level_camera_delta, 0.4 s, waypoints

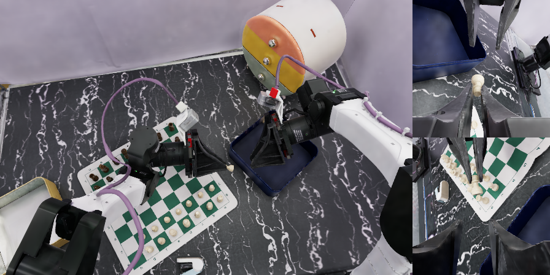R 118 620 216, -92 34 -19, 9 65 75, 33. L 37 635 207, 99 3 9, 9 -67 -74, 10. Camera 754, 0 92 40, 100 0 0

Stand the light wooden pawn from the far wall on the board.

R543509581528539443501 L410507425510504542490
